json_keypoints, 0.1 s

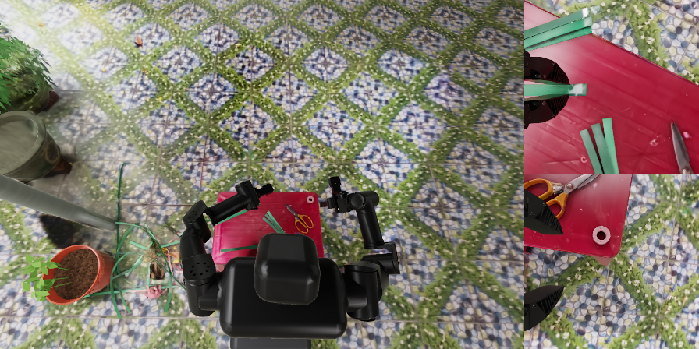R 419 -303 136, 26 4 -96, 17 -99 0, 67. L 423 105 61, 5 -8 -100, -90 -44 -1, 13. Camera 28 57 1399, 41 0 -91, 1 -100 0
{"right": {"points": [388.2, -308.4, 251.9, 412.0, -260.3, 136.0, 426.7, -346.3, 136.2]}, "left": {"points": [417.2, 114.6, 180.8, 408.2, 98.1, 61.1, 437.6, 112.7, 61.4]}}

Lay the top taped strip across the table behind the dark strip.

{"right": {"points": [388.3, -308.4, 251.9, 411.9, -259.9, 136.0, 426.8, -346.7, 136.2]}, "left": {"points": [385.9, 104.4, 178.7, 379.9, 91.2, 59.1, 398.8, 97.9, 59.1]}}
